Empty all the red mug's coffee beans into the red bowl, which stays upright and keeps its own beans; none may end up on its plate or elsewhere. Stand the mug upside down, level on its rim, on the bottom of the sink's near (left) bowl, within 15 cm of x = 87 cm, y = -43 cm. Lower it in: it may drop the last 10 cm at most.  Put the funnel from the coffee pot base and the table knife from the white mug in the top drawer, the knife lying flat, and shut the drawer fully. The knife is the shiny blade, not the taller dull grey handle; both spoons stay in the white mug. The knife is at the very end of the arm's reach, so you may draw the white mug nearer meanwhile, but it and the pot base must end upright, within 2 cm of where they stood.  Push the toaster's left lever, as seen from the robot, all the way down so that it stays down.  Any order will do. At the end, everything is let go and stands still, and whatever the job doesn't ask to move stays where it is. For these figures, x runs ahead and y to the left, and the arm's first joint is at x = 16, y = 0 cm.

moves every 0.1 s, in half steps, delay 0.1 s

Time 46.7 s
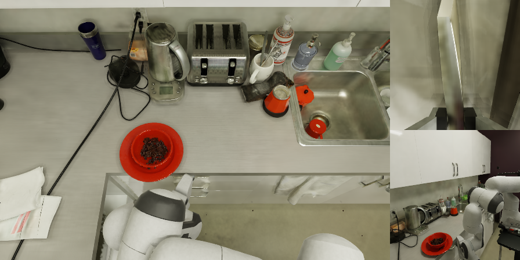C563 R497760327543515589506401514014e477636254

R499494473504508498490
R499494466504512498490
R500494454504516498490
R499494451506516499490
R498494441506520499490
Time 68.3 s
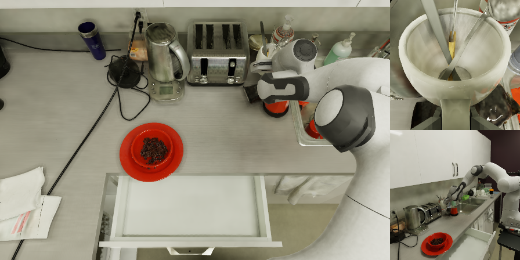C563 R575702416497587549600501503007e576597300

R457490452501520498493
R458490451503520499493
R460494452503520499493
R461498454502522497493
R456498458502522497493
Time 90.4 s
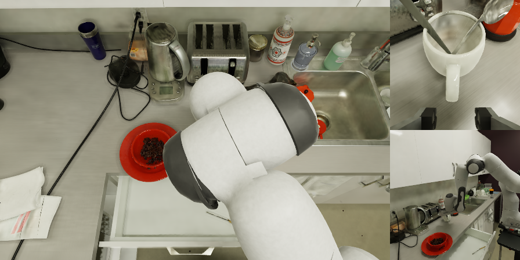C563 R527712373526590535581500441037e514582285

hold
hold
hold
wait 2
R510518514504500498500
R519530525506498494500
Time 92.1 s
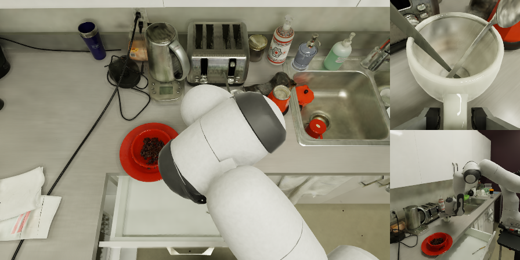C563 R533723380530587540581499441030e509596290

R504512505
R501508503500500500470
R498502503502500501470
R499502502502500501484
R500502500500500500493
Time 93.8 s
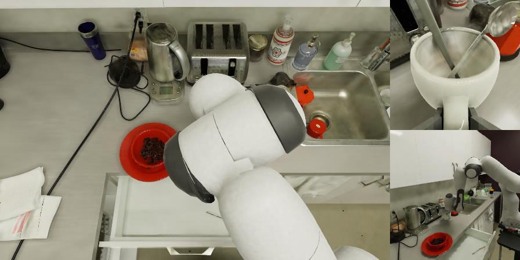C563 R535710381528587541583500444006e516587289

R549464523499482502494
R556470528499478502494
R554480534502478501494
R548480539502478501494
R545480544502478501494
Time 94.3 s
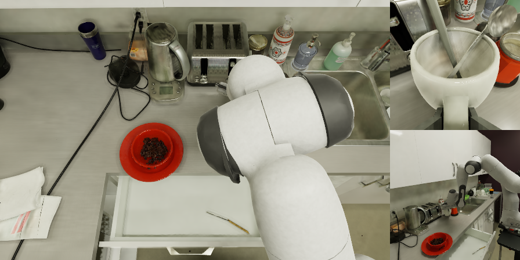C563 R549705388520587545592499460006e531583293

R548482547501478503494
R547484548502478501494
R544486549500478500494
R540486551500480500494
R541488554501480503494
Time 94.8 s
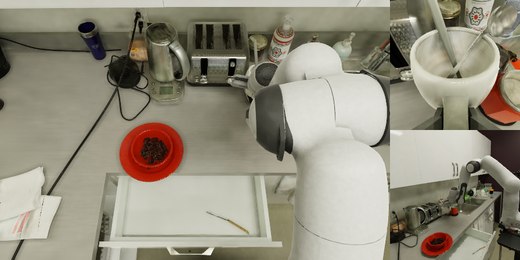C563 R561702400511587548598499479006e553585298

R544488556502478501494
R543492555500478500494
R538492559500480500494
R535490559502482501494
R534490561502484501494
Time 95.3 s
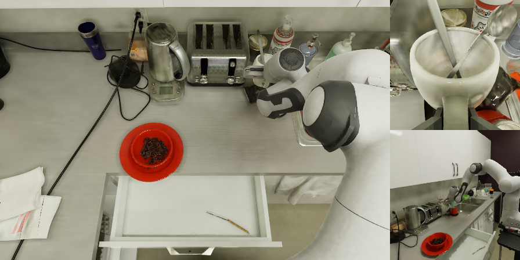C563 R574701415501587549600500498006e576596300

R531492562502484501494
R523496563502488501494
R517500562502492501494
R506518545
R503532531500496500494
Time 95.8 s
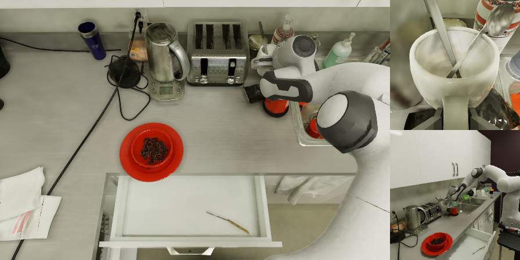C563 R578704427497587549600501506006e583609301

R502550516
R502548511
R500526507
R502516508
R503514507
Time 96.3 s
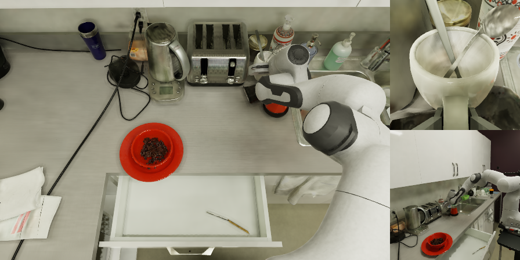C563 R578716428496587549600501507006e582621303

R503522507
R501518506
R499512504
R501510503
R501508503
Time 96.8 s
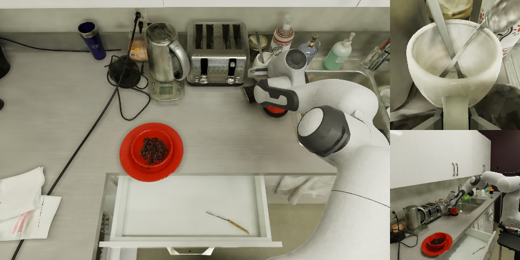C563 R578721428496587549600501507006e581626303

R501510503
R501512503
R501514503
R501506503
hold
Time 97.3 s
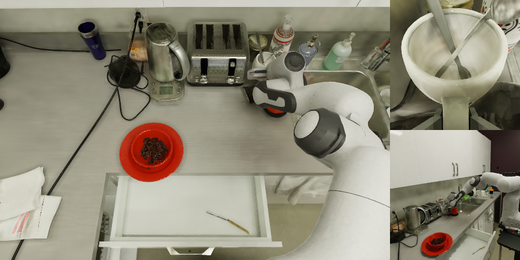C563 R578723429496587550600500507006e580628304

hold
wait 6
R501504498500500500537
R501504498500500500537
R500502500500500500530
R499492504501500498508
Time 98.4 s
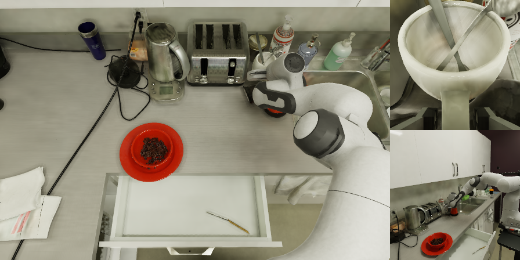C563 R578724429496587550600500507044e580629304

R501494503
hold
hold
hold
hold
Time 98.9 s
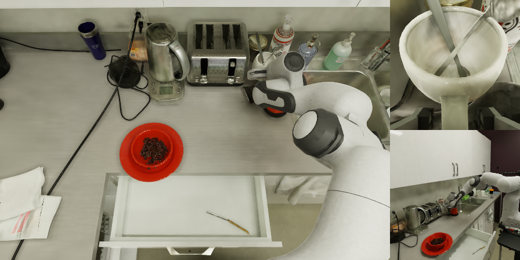C563 R579724429497587549600500507043e580627304

R495500482494498501500
R492498466490498501500
R484496463490498501500
R478494471494498498500
R465500484498496499500
R461500490503496499500
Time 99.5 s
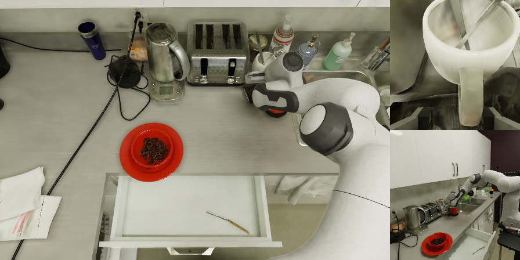C563 R573723422495590544600501509043e580621304

R459500497506494499500
R461500498506492499500
R460500502504492501500
R462498503504490501500
R483474496504494501500
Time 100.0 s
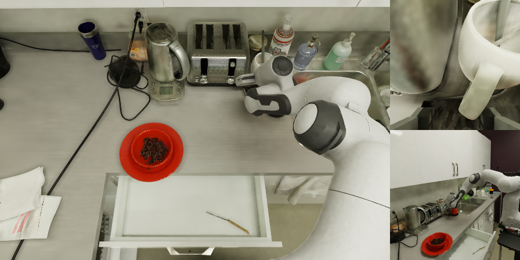C563 R563723422492588547599500517043e578617304

R507452483
R523438472499500497491
R518442466498500499491
R512452465499500502489
R514454464499500502493
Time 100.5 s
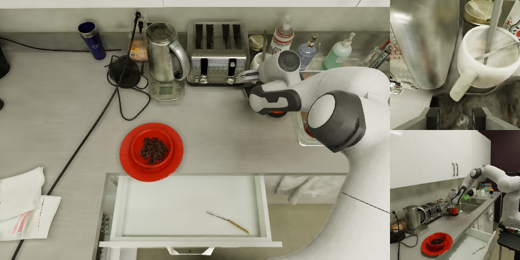C563 R565710416492587548599500517029e580604301

R527460463494504498485
R530466462491508499500
R536478464486514500491
R542486463483516501500
R544492467481516499500
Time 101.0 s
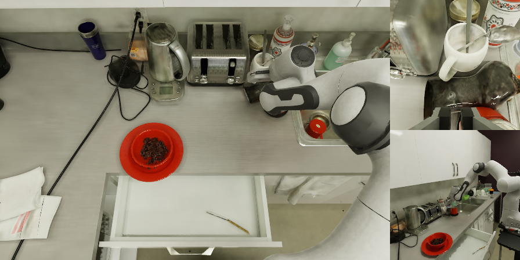C563 R575702407496592540600501507010e584593296

R535494473486516500500
R527496477488514499500
R513498487493506500500
R514498490493504500491
R514498490493506500491
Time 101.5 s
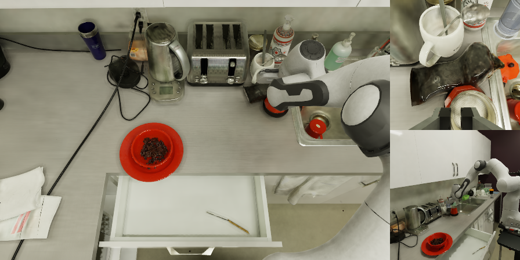C563 R582702401500595530600501496000e585588293

R517496489493506500500
R513496492496506499500
R511500491496504499500
R513498492496504499500
R513498492493506500500
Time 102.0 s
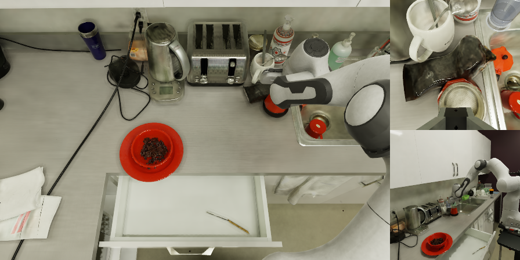C563 R586702399502597525600501491000e585587292

R509496494496504499500
R504498498
hold
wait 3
R501522503484506502500
R501542506471512504500
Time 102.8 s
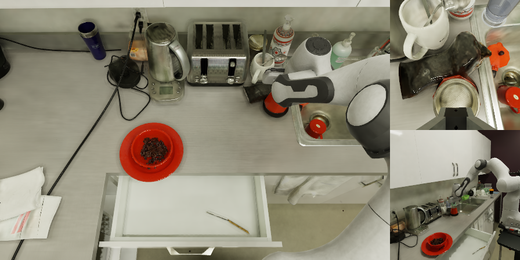C563 R587704397502599517599500486000e585589293

R498532513478508504500
R498526513488504504500
R502526501489506502500
R502532504486506503500
R499520509492502502500
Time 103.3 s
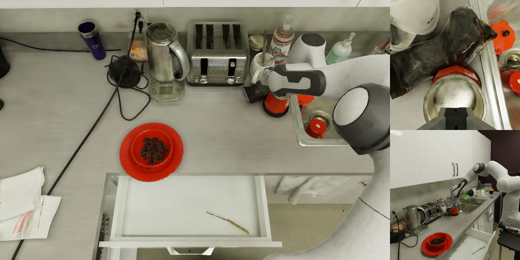C563 R587712398500600504598500481000e585596296

R499512504
R502512501497500501500
R500518500
R498516503496500499500
R498514503
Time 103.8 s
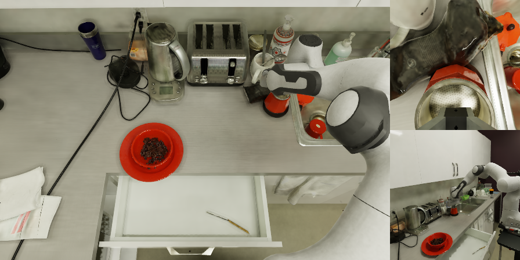C563 R587715399500600501598500481000e584600298

R499514502497500501500
R502510501
R502504501499500502540
R501500503499500502540
R499500502499500502533
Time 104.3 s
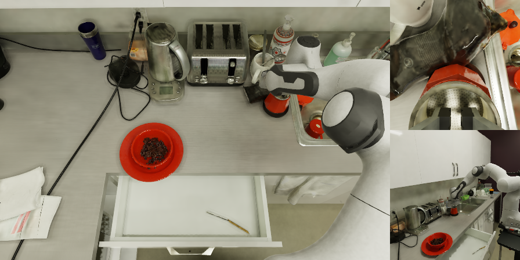C563 R587717399500600500598500481015e584602299

R499502502500500500527
R499502502500500500527
R499502502500500500527
R499502502500500500527
R498502499500500500527
R498500499500500500527
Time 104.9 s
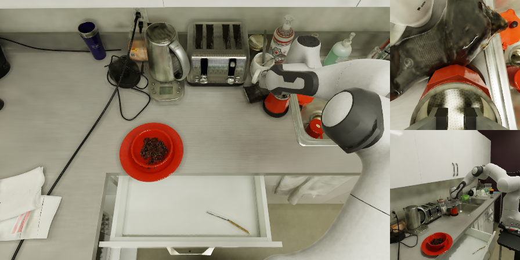C563 R587717399500600500598500481015e584601299

R498500499500500500527
R500480500500500500527
R500458500500500500527
R500440500500500500527
R499438497499500502527
R499448487510500499527
R499450480522500496527
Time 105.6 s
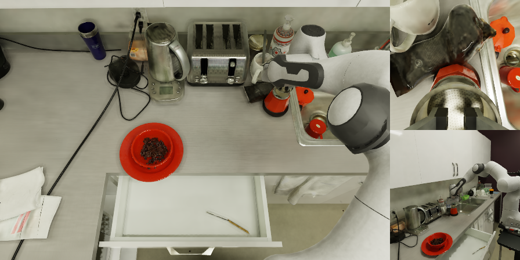C563 R587705400500600502598501481015e583592295

R496448471531500494527
R497446469532500492527
R497448469532500492527
R496450463529502493527
R491456456519502496527
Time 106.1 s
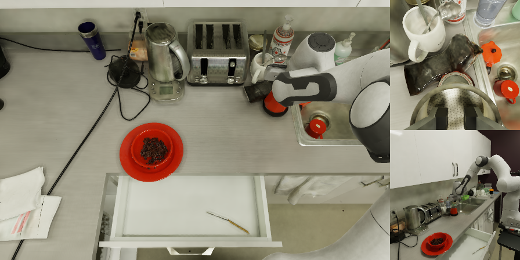C563 R586691393505595530598501481015e581576286

R488458449509500497527
R490460447507500497527
R490458447507500497527
R495478465504500498527
R499492487501500498527
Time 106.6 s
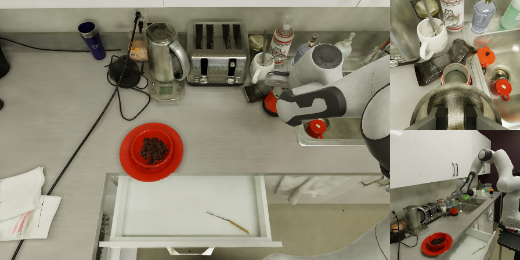C563 R583682381507593536598500481015e577565278

R502500504500500500527
R502500501500500500527
R500498500500500500527
R501498498500500500527
R501498498500500500527
R501498498500500500527
R500498500500500500527
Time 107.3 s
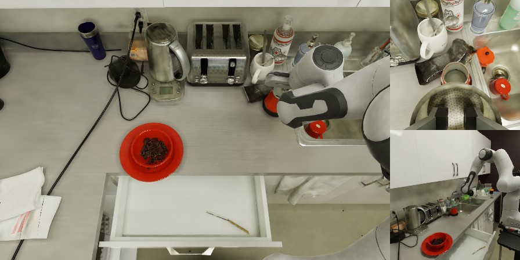C563 R583682381507593536598500481015e576565278

R500498500500500500527
R500500500500500500527
R500500500500500500527
R500500500500500500527
R487506498497500501527e496500502
R448520492492498502527e483502511
R395542480483498503527e467506521
R347560463476498503527e449510529
R323570441471498500527e436512531
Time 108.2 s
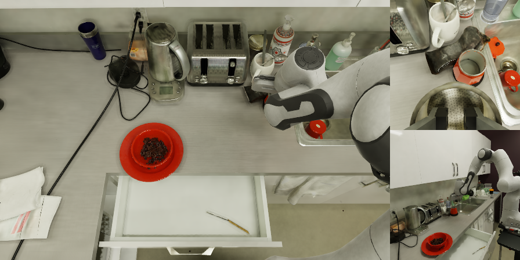C563 R563690376504597525599500483015e569565281

R309576415468496493527e424514531
R303580388466496487527e411516529
R309576360467496478527e399516521
R330570340471494471527e393516513
R358560328478492464527e389516500
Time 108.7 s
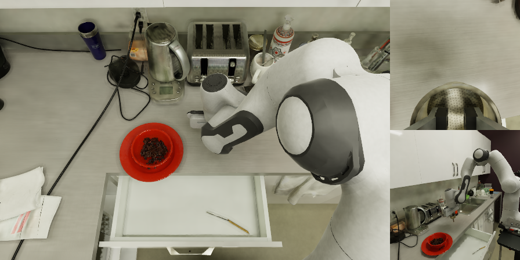C563 R509712338522597493597477492015e543570286

R390552323483492460527e390518491
R419540330493490457527e392518481
R444530342502488458527e401516472
R468522361507488461527e411516467
R484514383509488468527e426514467
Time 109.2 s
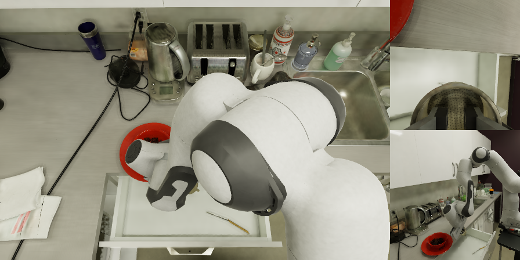C563 R492720294557582495582443503015e519573281

R495506415511488473527e443510469
R500504440511490481527e459508475
R501504467507496490527e476506486
R501504491504500498527e492502497
R504502505500500500527
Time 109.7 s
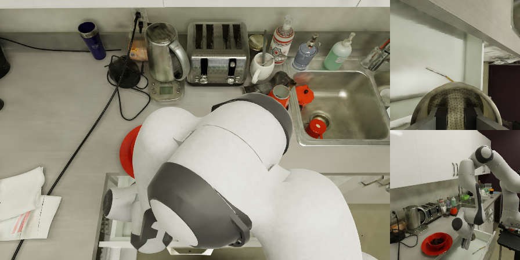C563 R491721283567574503574433504015e509575276

R502502504500500500527
R500502500500500500527
R499502497500500500527
R499528497500500500527
R500554500500500500527
R501572503501500498527
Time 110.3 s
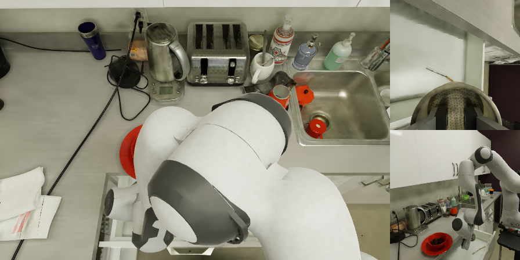C563 R492726282567574503574433504015e508579278

R499568504500500500527
R496562502502500501527
R498562503502500501527
R499566504501500498527
R499564504501500498527
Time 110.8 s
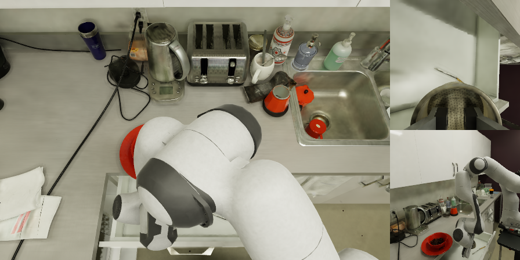C563 R492743283567574503574433504015e502594283

R498564503502500501527
R498564503502500501527
R499562504500498500527
R499556504500498500527
R498538503502500501527
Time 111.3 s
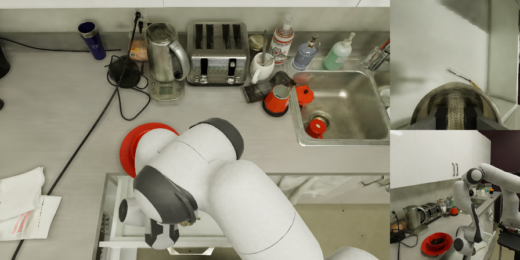C563 R492760283567574503574433504015e497609285

R499530504503500499527
R498528503501500498527
R500530500500500500527
R501522503500500500527
R501514506500498500527
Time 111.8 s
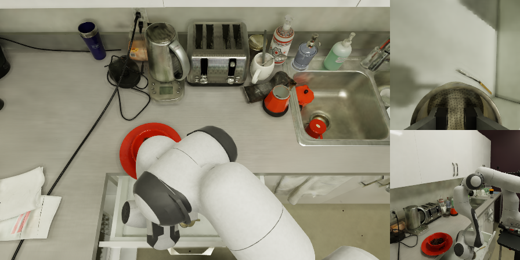C563 R492766283567574502574433504015e496615284

R499510504500498500527e488508489
R500514500501500498527e486510488
R500514500501500498527
R499516502500500500527
R502514504500500500527
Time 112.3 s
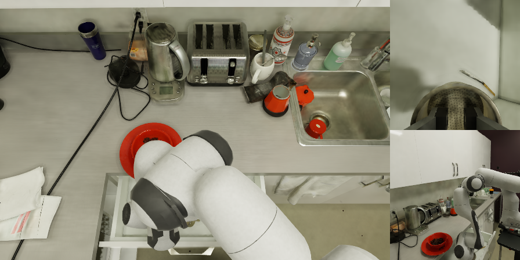C563 R491769283567574503574433504015e494618283

R501508503500500500527
R499502502500500500527
R499500502500500500527
R499500502500500500527
R502500501500500500484
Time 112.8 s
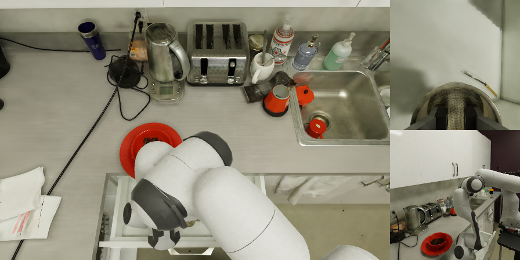C563 R492770283567574503574433504015e494619283

R500500500500500500484
R500500500500500500489
R502500501
R500500500
hold
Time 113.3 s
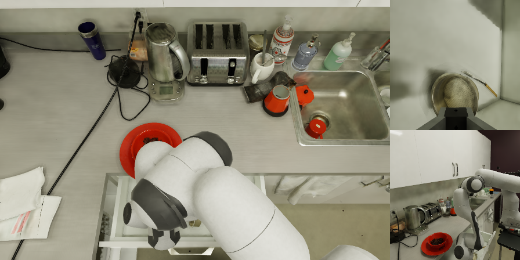C563 R492770283567574503574433504000e494618283

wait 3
R486482500
R471466500
R468446493501498498500
R480442487499496497500
R493440481499494497500
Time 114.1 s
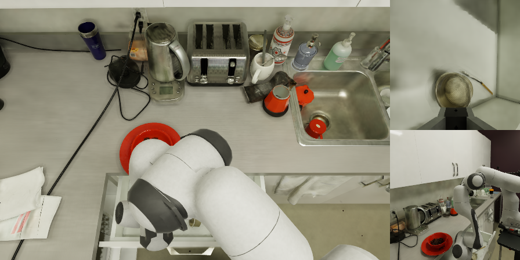C563 R486761282567574504574433505000e494611281

R495436482499494497500
R493434481501494498500
R493434478501494498500
R495442475501494496500
R498448470501494496500
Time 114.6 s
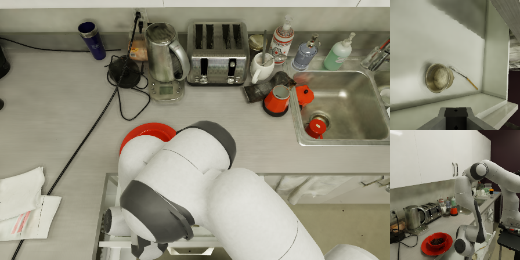C563 R484744277568573509572431509000e494598277

R497458462502492494500
R497464457502492494500
R498474448503492492500
R500480447503494492500
R502488439502494489500
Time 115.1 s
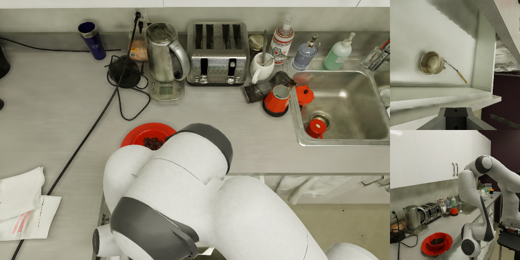C563 R484736265572568515567427514000e492592271

R499490437502492489500
R500496435504492491500
R501498438504494491500e471508457
R505506450502494489500e470516458
R505514460504494491500
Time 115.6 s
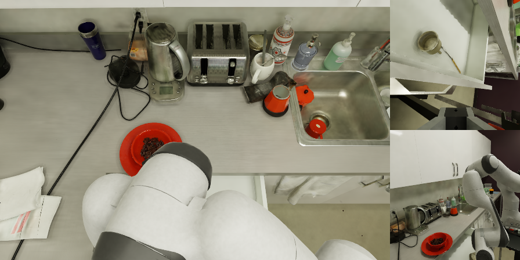C563 R484735248576561521559421517000e486594263

R509530472504494491500
R515538481503496488500
R517550497505496489500
R517556504504496491500e473558475
R516558508503496492500e475554473
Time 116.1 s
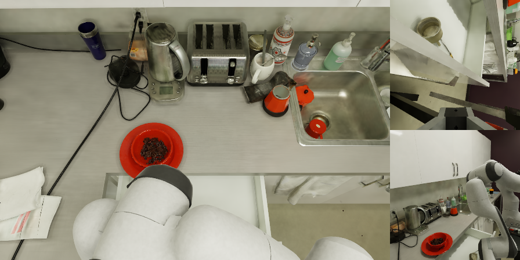C563 R490747244581552526549415517000e479606256

R513548506503496492500
R509538504504496493500
R505520503
R504516505
R504516505501498498500
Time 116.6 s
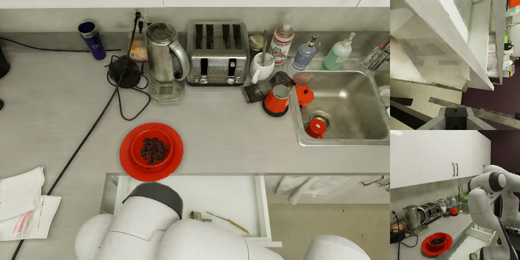C563 R492754245583548529546412516000e476615252

R507522504e492522483
R505522503502498497500e490520479
R502514501
R502512501
R505514503499500497500
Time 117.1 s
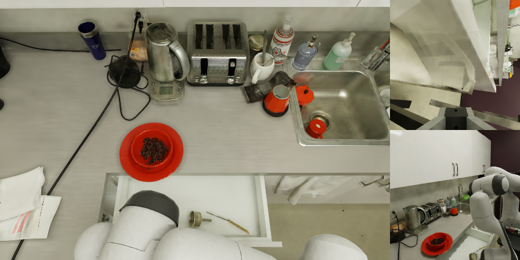C563 R493758245583546530544411516000e475618250

R505516503
R502510501
Re496502488
Re496500488
hold
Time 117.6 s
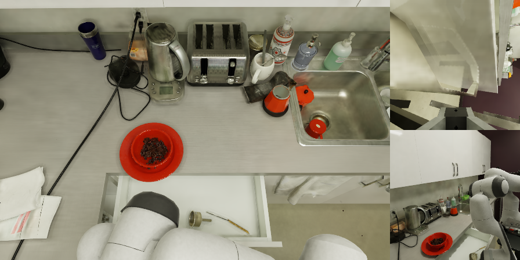C563 R494760246584546530543411516000e474620249

hold
hold
hold
hold
hold
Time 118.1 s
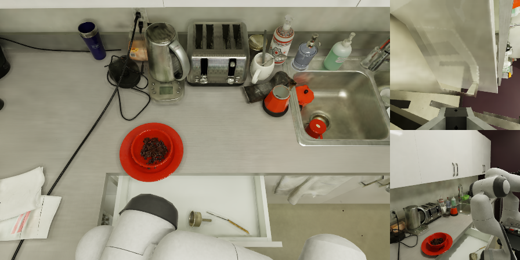C563 R494760246584546530543411516000e474620249

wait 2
R500500507
R502500516
R503500521
R504500522
R503500524501498498500
R503500531
R503500545502494497500
